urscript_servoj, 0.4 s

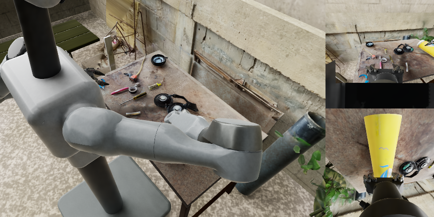R joints 52 32 -124 125 -47 -14 -36, 448 -212 61, 56 13 -82, 8 98 20, 88. L joints 117 -69 -72 -136 -24 33 32, 295 328 134, 78 -23 -58, -28 -96 0, 89. Camera -75 -571 926, 44 50 -75, 75 -66 0
servoj([0.9063, 0.5527, -2.1648, 2.1789, -0.8256, -0.2505, -0.6359]) # right
rq_move(3) # right
servoj([2.0418, -1.2011, -1.2517, -2.3774, -0.4118, 0.5741, 0.5559]) # left
rq_move(0) # left

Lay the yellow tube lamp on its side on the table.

servoj([0.8951, 0.5599, -2.1575, 2.1723, -0.8290, -0.2627, -0.6300]) # right
rq_move(33) # right
